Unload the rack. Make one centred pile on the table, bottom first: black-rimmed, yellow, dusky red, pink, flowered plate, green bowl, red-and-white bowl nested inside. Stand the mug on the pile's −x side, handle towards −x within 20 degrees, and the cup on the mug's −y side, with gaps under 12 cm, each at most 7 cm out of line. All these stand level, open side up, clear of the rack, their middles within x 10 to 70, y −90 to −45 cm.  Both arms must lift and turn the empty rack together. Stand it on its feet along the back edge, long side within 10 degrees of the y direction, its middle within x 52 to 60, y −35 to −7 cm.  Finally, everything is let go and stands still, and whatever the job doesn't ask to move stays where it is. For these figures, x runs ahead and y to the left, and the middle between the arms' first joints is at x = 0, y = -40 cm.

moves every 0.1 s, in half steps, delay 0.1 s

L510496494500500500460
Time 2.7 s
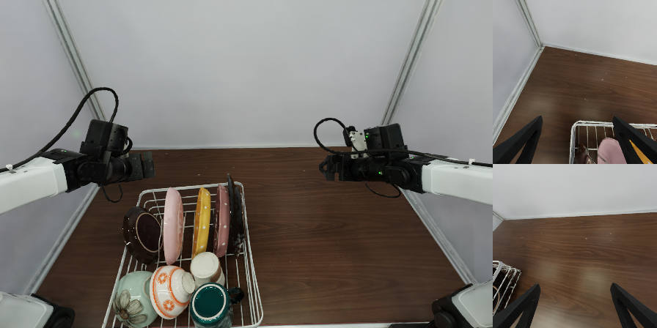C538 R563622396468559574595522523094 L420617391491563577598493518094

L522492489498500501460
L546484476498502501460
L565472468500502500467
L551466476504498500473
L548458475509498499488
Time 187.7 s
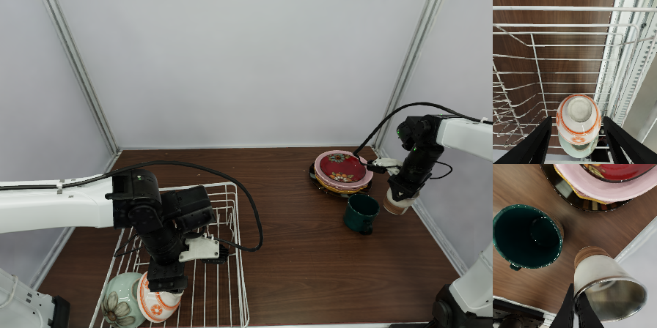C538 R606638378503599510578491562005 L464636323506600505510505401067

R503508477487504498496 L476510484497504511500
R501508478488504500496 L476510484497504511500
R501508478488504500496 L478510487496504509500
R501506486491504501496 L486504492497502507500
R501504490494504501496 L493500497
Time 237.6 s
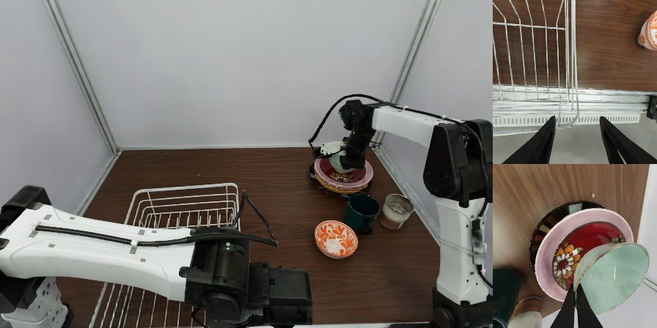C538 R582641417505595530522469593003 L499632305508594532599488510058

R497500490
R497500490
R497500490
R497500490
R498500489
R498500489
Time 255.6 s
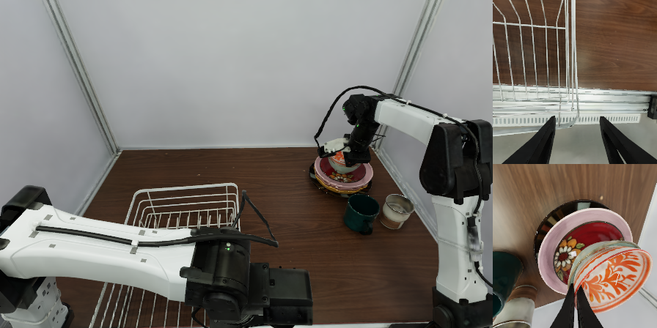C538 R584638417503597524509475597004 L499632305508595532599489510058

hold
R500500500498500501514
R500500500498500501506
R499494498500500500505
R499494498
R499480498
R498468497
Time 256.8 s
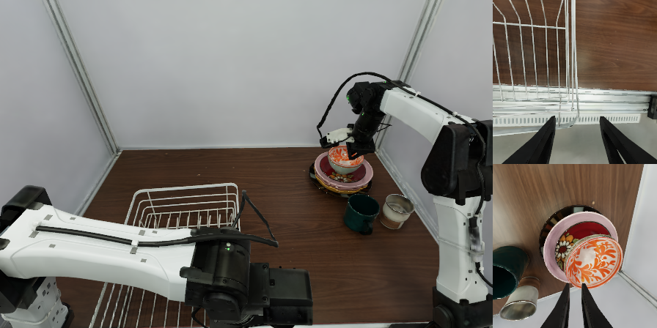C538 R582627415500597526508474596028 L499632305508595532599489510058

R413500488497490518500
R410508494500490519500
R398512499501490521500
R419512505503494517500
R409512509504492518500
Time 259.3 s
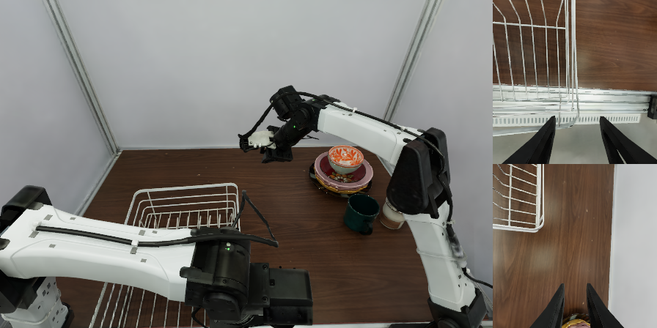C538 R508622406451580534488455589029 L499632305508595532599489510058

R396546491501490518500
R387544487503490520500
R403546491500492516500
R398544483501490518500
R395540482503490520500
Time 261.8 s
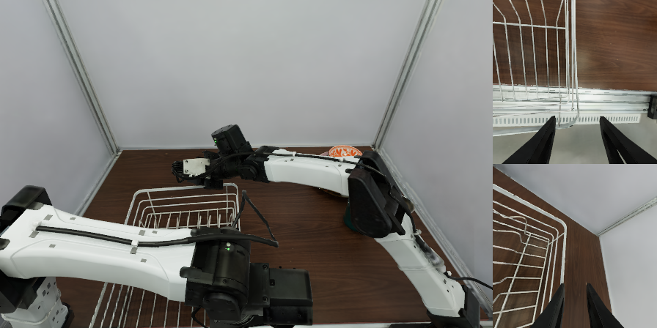C538 R457626390418548530492438578029 L499632305508595532599489510058

R470554497
R470538497499498505500
R472530496500498507500
R472530496500498507500
R472530496500498507500
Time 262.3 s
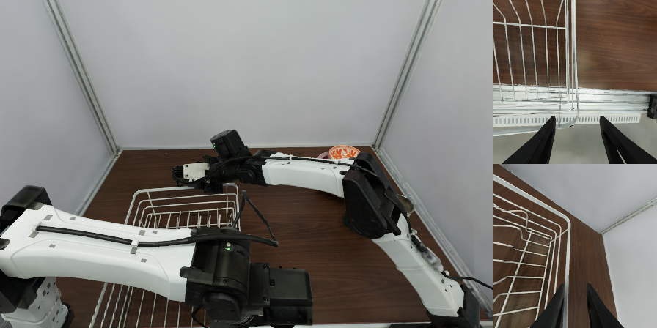C538 R457629390418549530492439579029 L499632305508595532599489510058

R475530497499498505500
R482522497
R491504501
R498486504
R499480505
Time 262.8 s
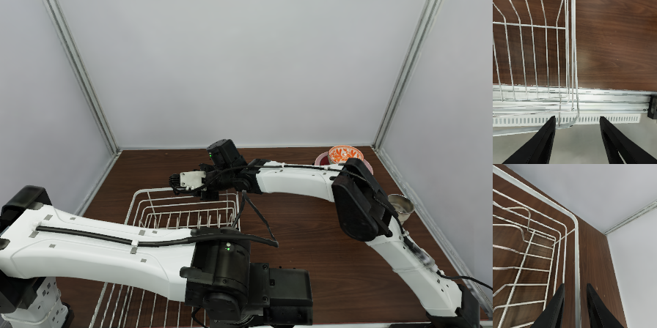C538 R453635389417548528492440579029 L499632305508595532599489510058

R500484504
R504490502
R503494501
R504498500
R503498498
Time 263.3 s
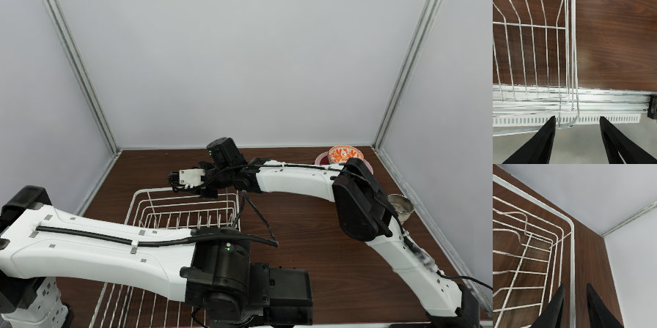C538 R453633389416547528493439579029 L499632305508595532599489510058

R503498498
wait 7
R500504500 L501506502500500500472
R496508500 L502512503500500500472
R487518506 L502528508500500500482
R483524510499498498500 L505540509
R480528512 L510536508
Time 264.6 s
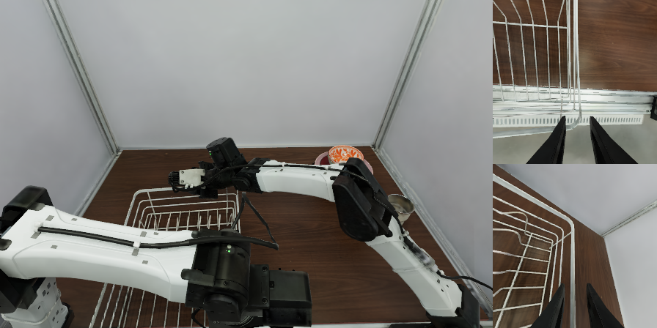C538 R452632390416546529493439579029 L498635305506595532599491510030

R481544514 L515530509
R485568509496498493500 L517526508
R486576508495498491500 L515528509
R486570508495498491500 L513528511
R486560508496498493500 L513526511
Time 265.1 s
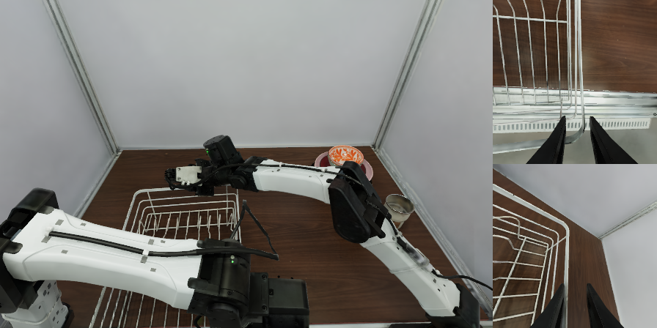C538 R450633391415545529494438578029 L499639305507595532599490509030

R486552508 L512526512
R488552507 L512524512
R490554506497498495500 L511520510
R493554504497498495500 L510514508
R494552501497498495500 L509510506
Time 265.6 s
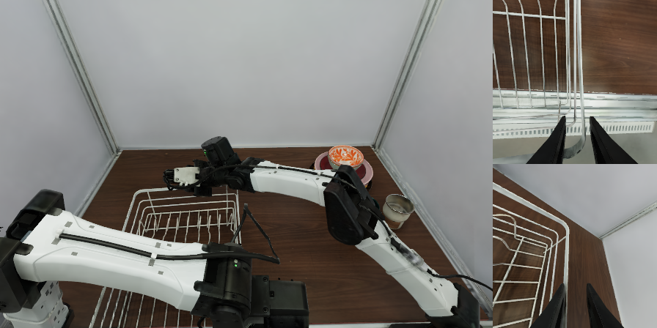C538 R448634392415545528494438578029 L499642306507595532599490509030

R496550500497498495500 L507508507
R497548502497498495500 L507508507
R497550502497498495500 L506508506
R495544503 L504508507
R497530502 L502506503
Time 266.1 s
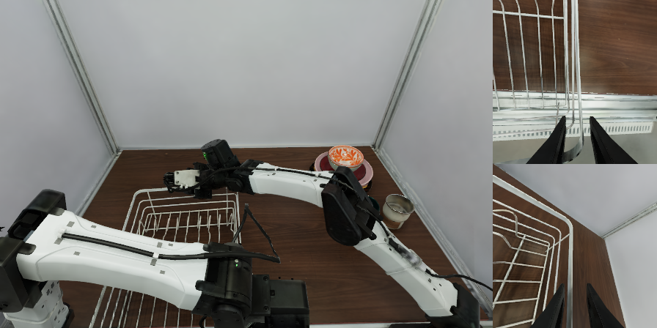C538 R448639392416547527492440579029 L500643307508594532599489509030

R497506502
R501494502
R500494500
R501494502
R501494502
R500494500
R501494502
R501494502
R500494500
R500494500
R501494502500500500471 L500500500499498503470
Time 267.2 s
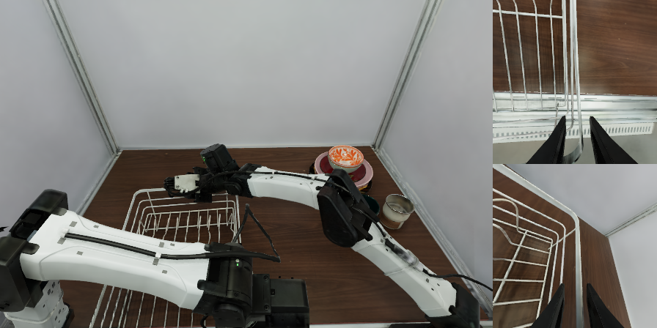C538 R448641392416547527491440579029 L500643307508595532599489509030

R499494503500500500471 L500500500499500503470
R500488500500500500483 L500490500499500503484
R502482499499502498493 L497480499500496500495
R505466501499502498493 L500462500500494500495
R508450502499502498493 L501446502500494500495
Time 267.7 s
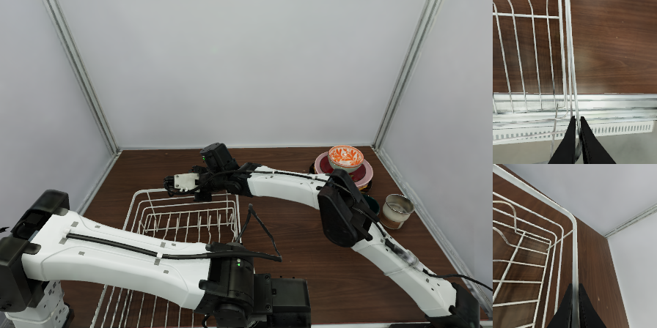C538 R448640392416547526491440579008 L502643307509594532599488507006

R519436505 L509434504499494503495
R528420511 L514428508499494503495
R542410519506504506493 L524432513501494502495
R557400528509506506493 L531432516503494501495
R556400534512508509493 L525444518503494501495
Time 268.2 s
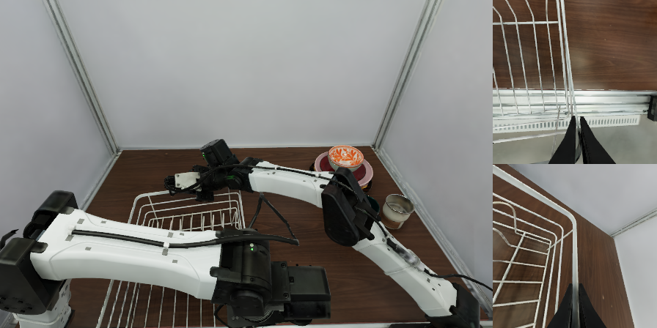C538 R451639389418553521485445582008 L508634307509595529599489507005

R543400537514508512493 L513456518504494502495
R531402535514508515493 L498468515504494502495
R523406530515508517493 L493472511505494504495
R519408528515508517493 L490474511504494502495
R515404528515508517493 L487476510504494502495
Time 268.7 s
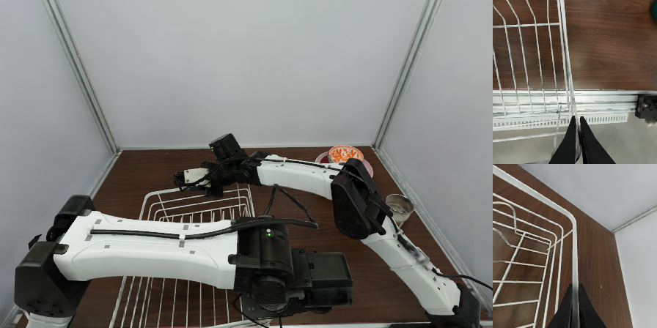C538 R457638391420556520483446583008 L513631308510595529599488506005

R508398528516508518493 L482476509504492502495
R508398528516508518493 L480476510504492502496
R508398528516508518493 L480476510504492502496
R508398528516508518493 L480476510504492502496
R507402526516508518493 L482478509504492502496
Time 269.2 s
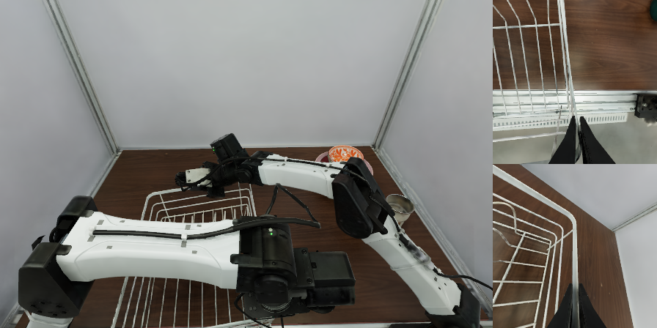C538 R458637392420555521485446583008 L513631308509595530599489505005

R504412521515506517493 L484482508503492501496
R498432513512502516493 L487488506500490500496
R494458506507500512493 L490494503499490498495
R495488499 L496494500498490497495
R496508498 L499494498497490495495
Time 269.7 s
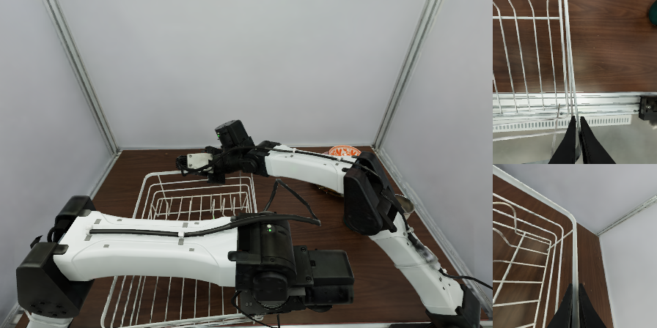C538 R458624395416547528492438578007 L511629310506594533600492505006

R497516495 L502494496496492493495
R498516497 L503494498496492493495
R498516497 L503494498497494495495
R498514497 L503494498497496495495
R498514497 L503494498
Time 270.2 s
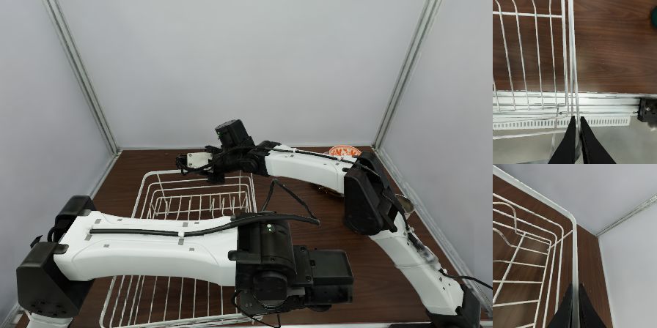C538 R458624395416546528492439578007 L511629310506594532599491508006

R498514497 L503494498
R499514498 L502494499
R499512498 L502494499
R499512498 L502494499
R499512498 L502496499
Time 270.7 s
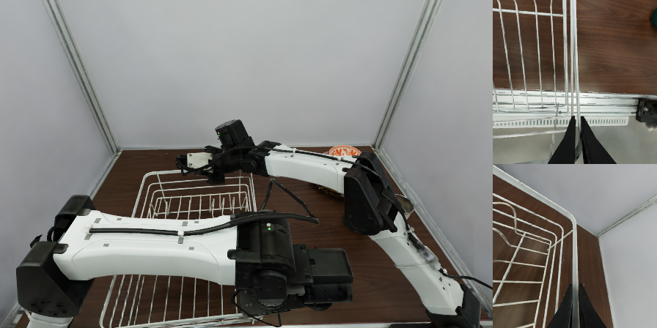C538 R458624395416546528492439579008 L511629309506595531599490510006

R499512498
R499512498
R500512500
R500512500
R500510500
R503510505501502497493 L499500503503504501495
R508508509 L498502504504506500495
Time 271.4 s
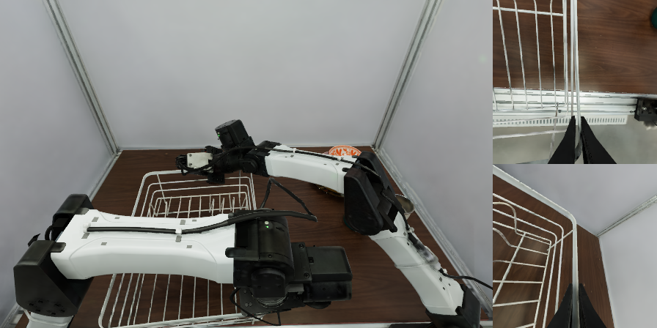C538 R458624395416546527492439579008 L511629309507595531599489510006

R520508521501510497493 L491502505504512500495
R529508532501514497493 L486502508504518502495
R546504549502522499493 L478498514504526502494
R559488567503530501493 L469496521508532505494
R573474582507538503493 L458494530511540507494
